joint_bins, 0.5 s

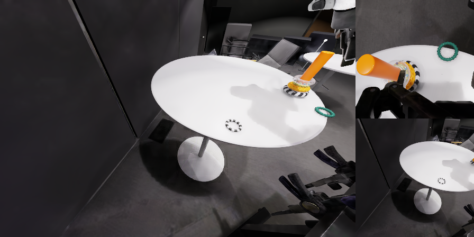R joints -4 8 -1 -123 -38 113 -20, 480 -173 210, -26 -56 -78, -64 71 -29, 88. Camera 353 496 329, 62 -30 -73, -43 -90 1

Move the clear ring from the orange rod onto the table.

137 160 131 141 91 132 101 255
